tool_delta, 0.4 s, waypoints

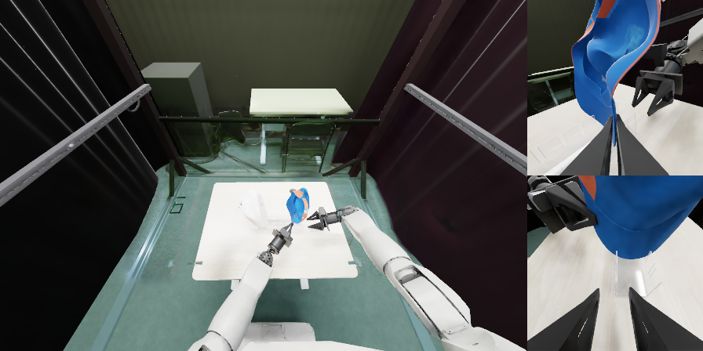R 250 839 420, -89 46 -1, -1 0 100, 39. L 143 793 386, 63 -3 77, 77 12 -63, 5. Base. Camera 913, 0 74 68, 100 0 0

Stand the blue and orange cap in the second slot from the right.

R500500500500500500501 L491500500500500500495 B500500500
